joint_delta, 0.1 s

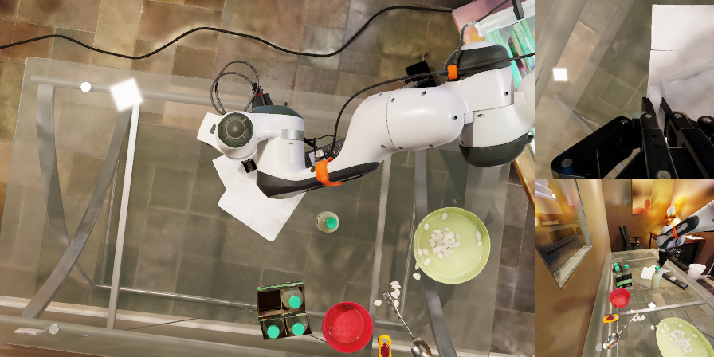R joints -2 59 -16 -68 17 127 -22, 740 -168 15, 1 0 -100, -4 100 0, 9. Camera 728 -5 1508, -1 -5 -100, -93 37 -1

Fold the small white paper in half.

R482484513494515483475492
